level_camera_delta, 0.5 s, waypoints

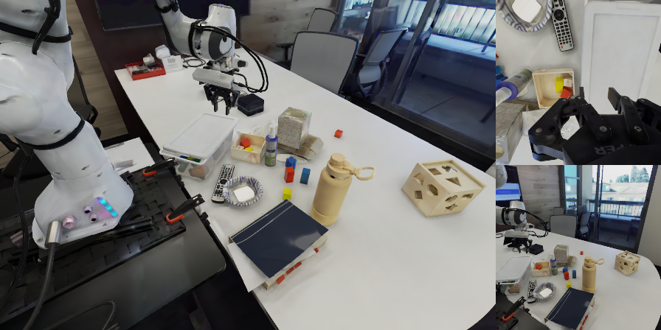R -104 447 833, -8 100 2, -93 -9 36, 46. Camera 684, 0 66 75, 100 0 0

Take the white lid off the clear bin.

R502581504501500500501
